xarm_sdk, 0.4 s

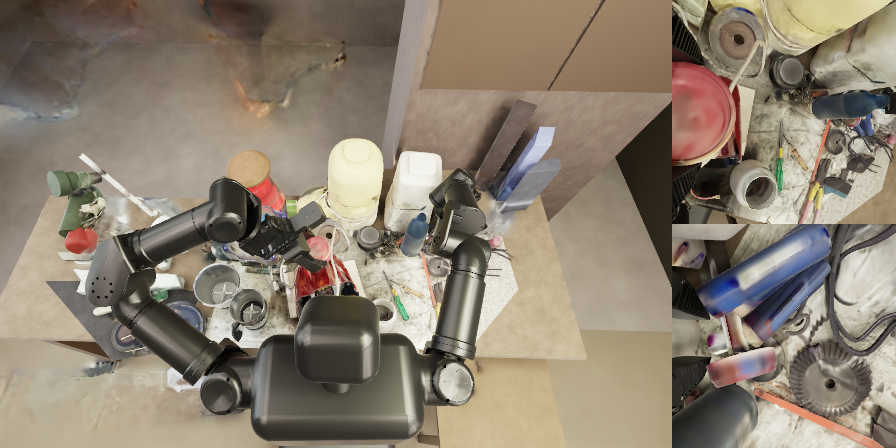R 540 -354 52, -8 23 -97, -51 83 24, 31. L 330 48 328, 21 -48 -85, -92 -39 -1, 77. Camera -88 2 1229, 49 0 -87, -1 -100 0
right.set_servo_cartesian([539.6, -354.2, 51.9, 166.0, 2.8, -149.3])
right.set_gripper_position(275)
left.set_servo_cartesian([329.5, 48.3, 327.8, -179.5, -31.6, -67.3])
left.set_gripper_position(694)

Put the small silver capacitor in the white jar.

right.set_servo_cartesian([540.1, -349.6, 49.5, 166.0, 3.2, -149.0])
right.set_gripper_position(280)
left.set_servo_cartesian([329.5, 48.5, 327.8, -179.6, -31.6, -67.3])
left.set_gripper_position(536)
